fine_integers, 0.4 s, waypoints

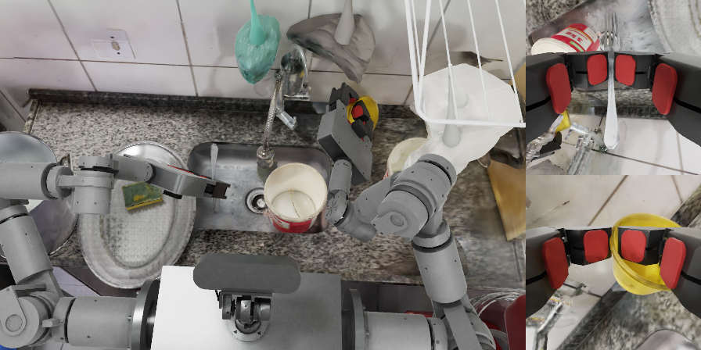R 685 -250 182, 92 -18 -35, -38 -63 -68, 2. L 410 135 133, 32 -37 -87, 42 88 -22, 2. Camera -129 -34 1334, 43 2 -90, 6 -100 0
68519,-25007,18169,-20465,11200,-15376,150,40973,13491,13284,5305,26539,-4395,227

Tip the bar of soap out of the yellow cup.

68833,-25676,17008,-21665,10486,-15796,0,40849,13400,13232,5328,26549,-4408,0
